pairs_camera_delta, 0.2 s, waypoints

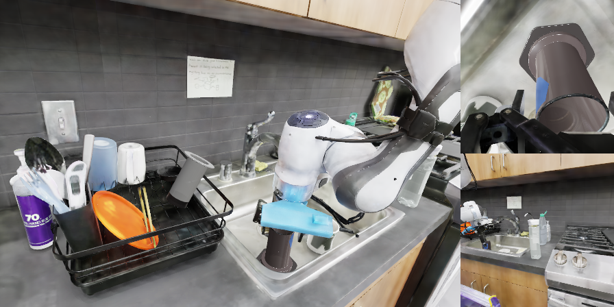R 131 213 643, -3 82 58, -98 -15 16, 89. Camera 408, 8 -93 -37

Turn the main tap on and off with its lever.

position x=+9 y=-63 z=-27 rotation rx=+2.8 ry=-2.3 rz=-0.7 grip=+1
